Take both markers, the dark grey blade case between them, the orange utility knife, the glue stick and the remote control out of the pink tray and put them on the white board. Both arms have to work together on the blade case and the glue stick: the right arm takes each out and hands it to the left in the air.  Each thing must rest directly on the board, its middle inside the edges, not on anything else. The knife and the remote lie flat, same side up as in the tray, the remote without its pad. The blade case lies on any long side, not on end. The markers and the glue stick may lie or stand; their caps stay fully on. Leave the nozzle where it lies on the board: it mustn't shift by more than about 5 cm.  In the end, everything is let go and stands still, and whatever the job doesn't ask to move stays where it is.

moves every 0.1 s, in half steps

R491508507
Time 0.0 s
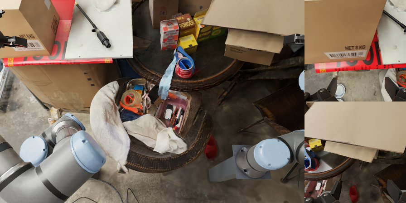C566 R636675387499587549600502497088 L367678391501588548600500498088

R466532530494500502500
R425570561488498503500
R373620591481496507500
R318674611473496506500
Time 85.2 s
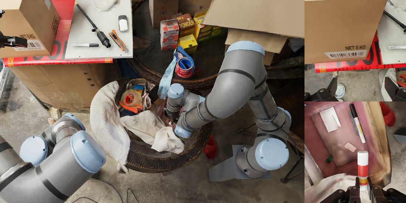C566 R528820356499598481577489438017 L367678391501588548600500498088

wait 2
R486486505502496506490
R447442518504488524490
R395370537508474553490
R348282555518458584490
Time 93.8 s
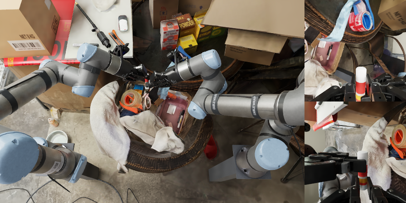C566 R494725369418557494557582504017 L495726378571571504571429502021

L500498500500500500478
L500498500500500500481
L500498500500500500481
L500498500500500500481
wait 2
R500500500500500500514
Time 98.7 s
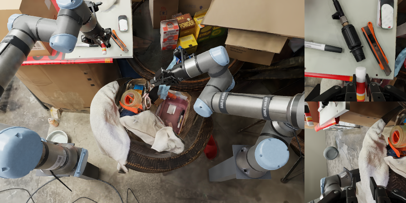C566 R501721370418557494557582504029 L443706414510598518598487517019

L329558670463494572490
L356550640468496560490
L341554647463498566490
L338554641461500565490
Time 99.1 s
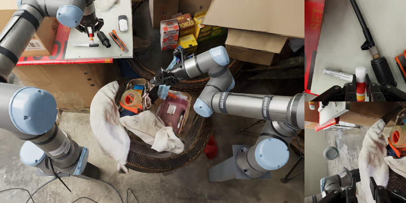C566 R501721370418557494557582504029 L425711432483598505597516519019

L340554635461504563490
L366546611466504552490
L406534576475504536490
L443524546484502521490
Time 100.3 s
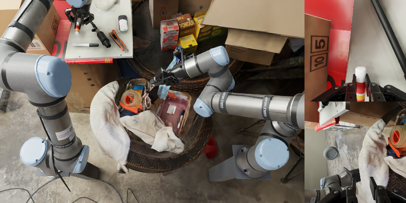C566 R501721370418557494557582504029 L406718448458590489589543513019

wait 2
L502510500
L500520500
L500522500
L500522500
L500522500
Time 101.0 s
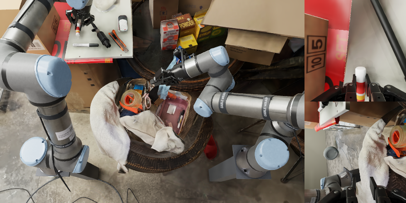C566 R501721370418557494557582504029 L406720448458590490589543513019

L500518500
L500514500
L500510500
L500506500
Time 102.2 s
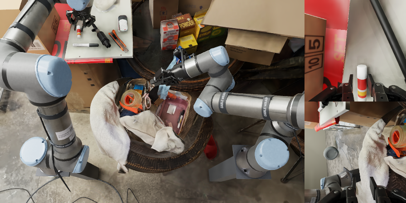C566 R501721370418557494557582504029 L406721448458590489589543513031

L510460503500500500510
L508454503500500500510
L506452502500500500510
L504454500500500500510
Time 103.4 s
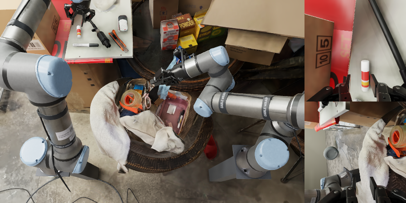C566 R501721370418557494557582504029 L407713448458590489589543513041

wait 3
R498532502497502492500
R491616507492508471500
R495738510486516441500
R495722508488514445500
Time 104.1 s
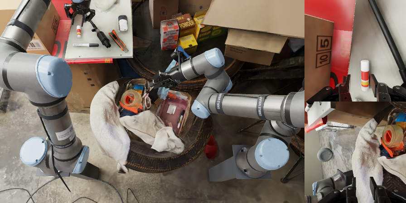C566 R500732370425565494565576500029 L407713448458590489589543513041

R520816501488518417500
R524748498493514435500
R563824486494514409500
R559750486497510430500
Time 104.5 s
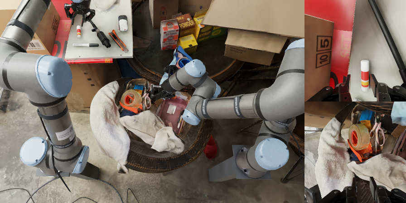C566 R502767370448585496585552492029 L407713448458590489589543513041

R604804475503510408500
R588730480503506430500
R626756475510504416500
R602686479509502436500
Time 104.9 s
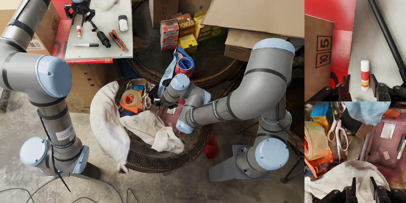C566 R514798368478598498597521490029 L407713448458590489589543513041

R620686478511500431500
R607650484510498443500
R583608488509498457500
R555570492506498472500
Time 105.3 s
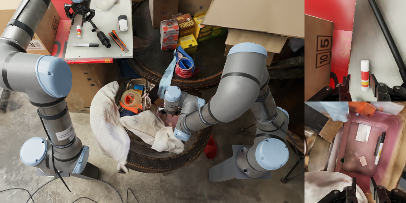C566 R526817366503600502600498490029 L407713448458590489589543513041

R532538496503498484500
R516520497501498492500
R508510499
R504506498
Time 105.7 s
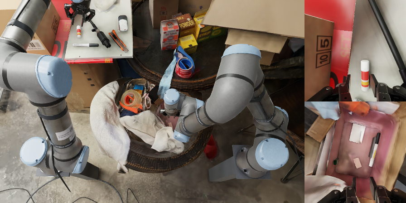C566 R529820366507600503599493491029 L407713448458590489589543513041

hold
hold
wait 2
R502516502500504494500
R510558507499512480500
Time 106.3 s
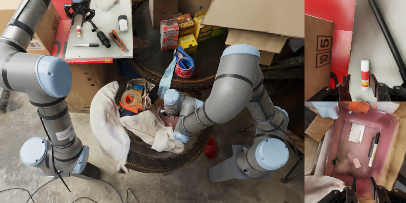C566 R529821365509600503599492491029 L407713448458590489589543513041

R523612512501522462500
R539658515502530446500
R553678516504532440500
R551658512506528446500
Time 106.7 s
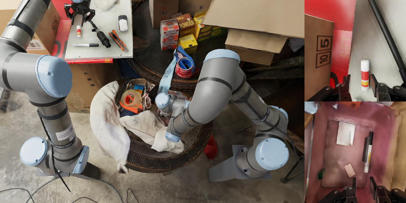C566 R533837367528596501594473481029 L407713448458590489589543513041

R542614507505518460500
R528570504504512476500
R516536503503506486500
R508516501500504494500
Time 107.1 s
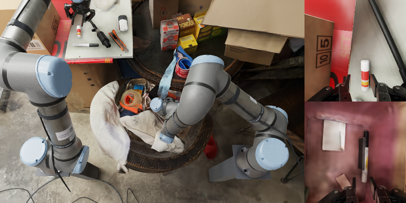C566 R537848368540592501589462474029 L407713448458590489589543513041

R504508500
R500502500
hold
hold
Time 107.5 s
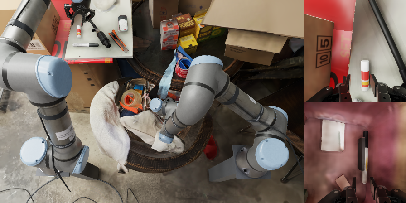C566 R537849368541591500588461474029 L407713448458590489589543513041

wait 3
R503508508
R509516517500504500500
R512524523500506500500
R516530527500508500500
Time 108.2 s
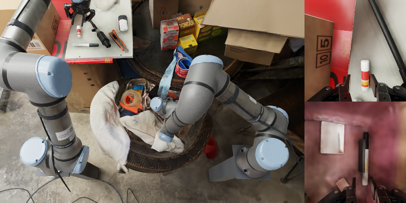C566 R538850369541591499588461472029 L407713448458590489589543513041

R518532529500510500500
R518532529500510500500
R518536523500508500500
R517538515
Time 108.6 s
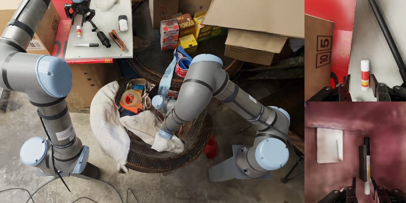C566 R540854373541591498587461469029 L407713448458590489589543513041

R515536509
R514532503
R512526501
R510520501
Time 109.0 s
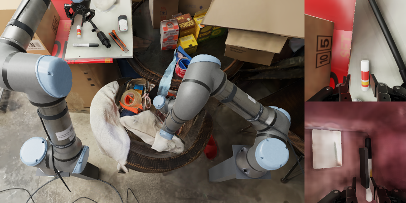C566 R542858373541591497586461468029 L407713448458590489589543513041

R506514500502500500471
R502508502502498500471
R500504502502498500471
hold
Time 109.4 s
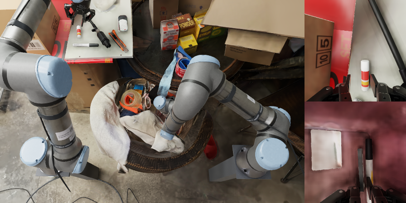C566 R542859374540591498586461468013 L407713448458590489589543513041

R500500500500500498484
R500500498500500500492
R498496498500500500492
R496490500500500500492
R490480497
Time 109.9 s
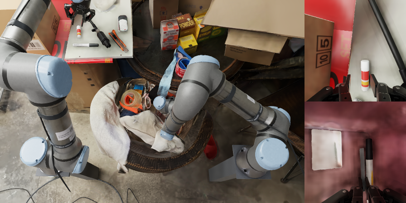C566 R542859373541591498586461468008 L407713448458590489589543513041

R486470495
R484466495
R481464491
R479462486
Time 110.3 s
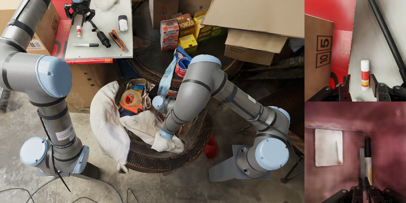C566 R540855373541591499586461468008 L407713448458590489589543513041

R477462484
R475460482
R481468487
R485478489
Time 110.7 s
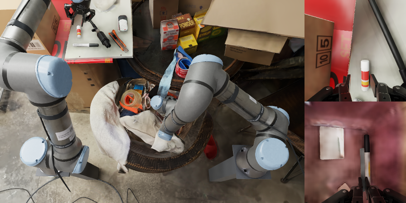C566 R538851371541591499586461468008 L407713448458590489589543513041

R490486493
R494492496
R496494498
R498494500
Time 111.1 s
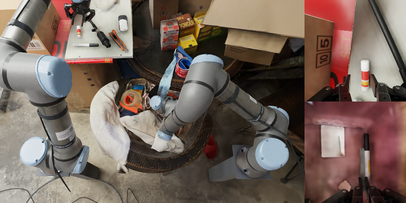C566 R537850370541591499586461468008 L407713448458590489589543513041

R498496500
hold
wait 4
R494484500500498504493
R478444494501488516493
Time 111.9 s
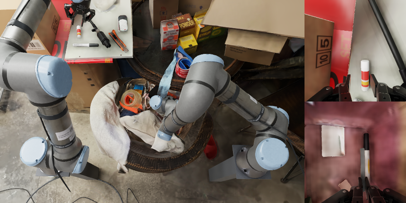C566 R537849370540592498587462468008 L407713448458590489589543513041

R461392487502478532493
R450346476503468544493
R450328470504464550493
R462346471505468544493
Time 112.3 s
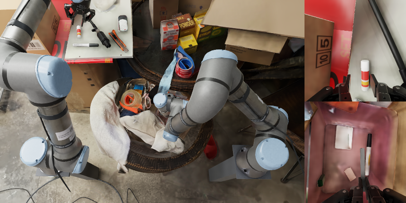C566 R531834368525597503595476478008 L407713448458590489589543513041

R475390478504476532493
R487432485503484520493
R493464491501492510493
R496484496500496506493
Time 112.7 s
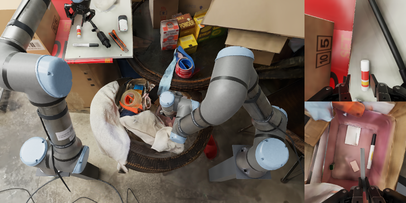C566 R529823366514599506598487485008 L407713448458590489589543513041

R498492498
hold
hold
hold
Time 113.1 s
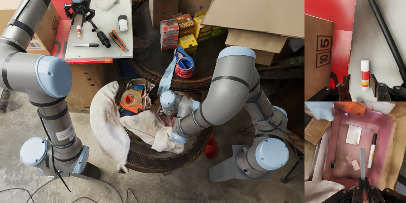C566 R529822366513599505598488486008 L407713448458590489589543513041

hold
R482484503499500508493
R435434505494502530493
R373352513487500563493
R318246521485496601493
R344270521488494589493
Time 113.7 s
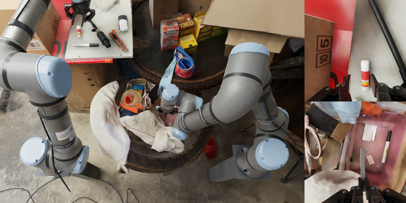C566 R516808367490600501599510486008 L407713448458590489589543513041

R387320516491494568493
R388252518496488582493
R421308512498490562493
R411208514502484588493
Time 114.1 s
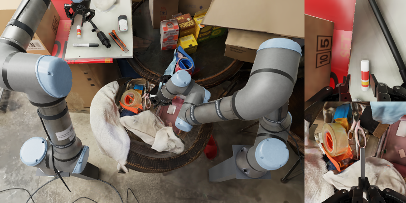C566 R502781369459591497591540489008 L407713448458590489589543513041

R437264510503486568493
R448198504510480585493
R468268500509484565493
R484244493513480569493
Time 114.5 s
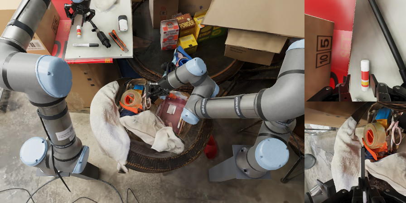C566 R494749370432574495574568496008 L407713448458590489589543513041

R497280490514482557493
R503338490511486543493
R505394492508492527493
R502444496505496514493
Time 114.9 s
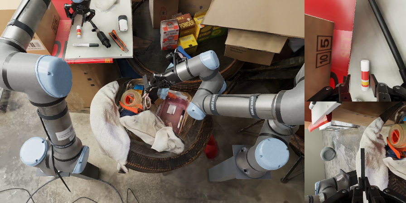C566 R494727369420559494559581503008 L407713448458590489589543513041

R502474498502498506493
R500488498
R500496500
hold
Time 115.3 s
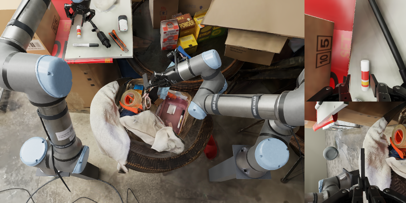C566 R494725369418557494557582504008 L407713448458590489589543513041

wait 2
L517496487504498494500
L558488450512494479500
L611478402523488458500
L659468357532486440500
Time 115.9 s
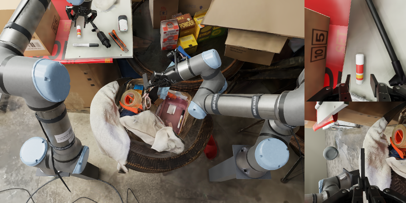C566 R494725369418558494557582504008 L413712443465593493592535517041

L678464336533484432500
L657468351528488438500
L614478390519492455500
L569486431512496473500
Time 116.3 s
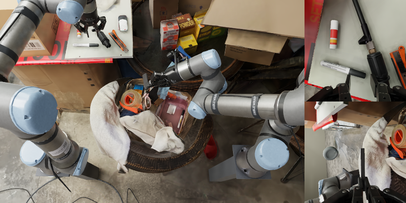C566 R494725369419558494558582504008 L431708426490599503596509525041

L537492461507498484500
L520496479503498492500
L509498489
L504500494
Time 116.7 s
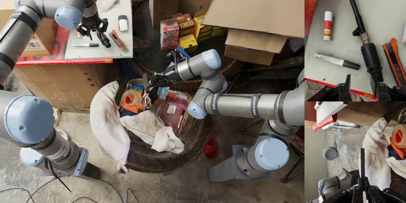C566 R494725369419558494558582504008 L435707423494600505596504526041

L502500496
hold
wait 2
L512506495502500496500
L550520477503502486500
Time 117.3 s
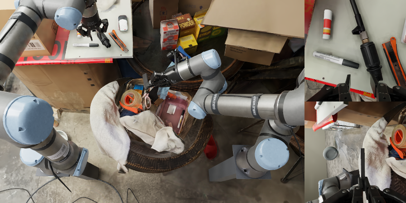C566 R494725369418558494557582504008 L436708422495600505596503526041

L602536451506502468500
L658552415508504450500
L705560376507506432500
L670548392506504444500
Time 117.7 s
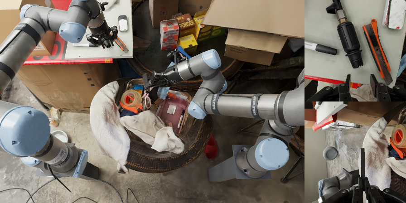C566 R494725369419558494557582504008 L452713414513599508596485525041

L684544365503508436500
L682536343501510434500
L681530322499514430500
L663520321497514434500
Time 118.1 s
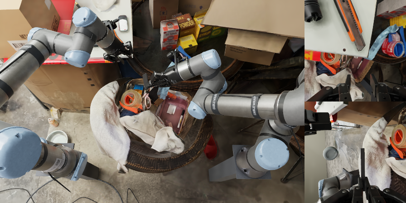C566 R494725369419558494558582504008 L474718396540591508589459521041

L625512351496512448500
L582506396497508464500
L547502437497506480500
L522502468499504490500
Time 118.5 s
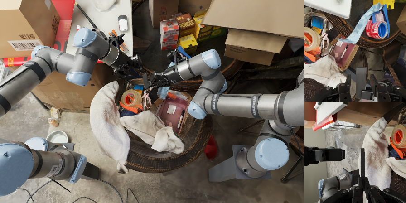C566 R494725369419558494558582504008 L486719382556583505581445519041

L511500485
L504500494
hold
hold
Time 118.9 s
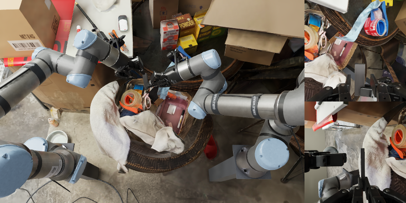C566 R494725369419558494557582504008 L487719380557582504580443518041

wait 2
L504506502
L508512503
L512516503
L514522501
L514522501
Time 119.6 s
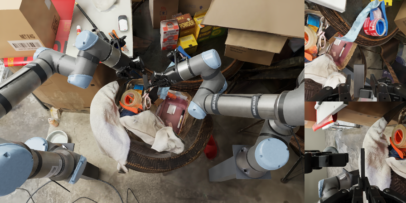C566 R494725369419558494557582504008 L489720380557582504580443518041

L514522501
L514520503
L512520503
L510518503
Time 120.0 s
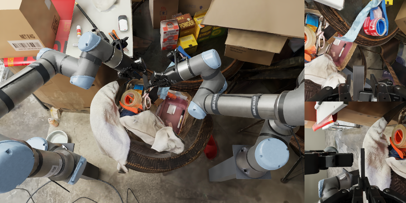C566 R494725369419558494557582504008 L490722380557582504580443518041

L508518501
L508516501
L506516500
L506514500
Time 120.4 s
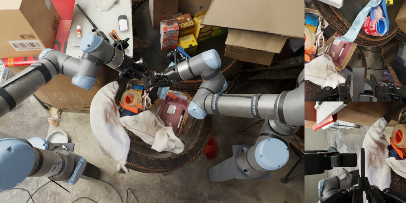C566 R494725369419558494557582504008 L491723380557582504580443518041

L506514502
L504512502
L504512502
L504510500
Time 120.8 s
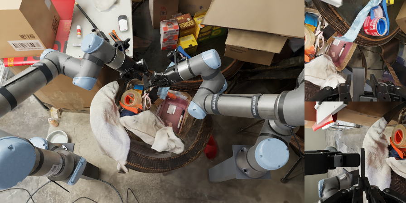C566 R494725369419558494557582504008 L492724381557582504580443518041

L504512500
L504512500
L504512500
L504512502
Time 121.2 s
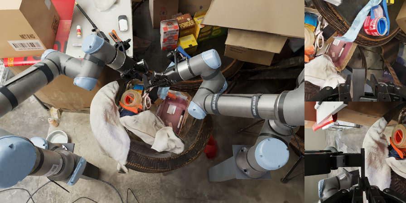C566 R494725369419558494557582504008 L492725381557582504580443518041

L504512502
L504512502
L502510500498498500460
L502508500498498500460
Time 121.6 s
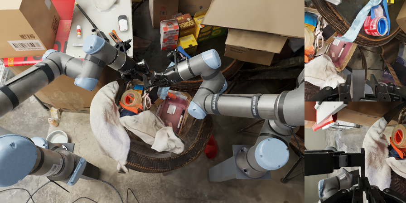C566 R494725369419558494557582504008 L493726381557582504580443518041

L500508500498498500460
L500506500
L502504500500500500474
L502502500500500500476
